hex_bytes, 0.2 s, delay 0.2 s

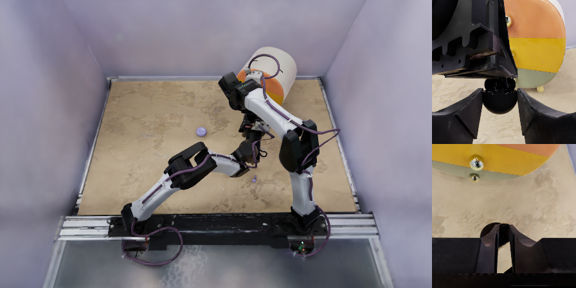R 163 776 597, 51 65 57, 85 -29 -43, 15. L 150 800 571, 10 -19 98, 99 13 -8, 49. Camera 950, 0 87 49, 100 0 0

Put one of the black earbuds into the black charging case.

7FC7FF803805800809FFF7FC8007FF800800800EE4
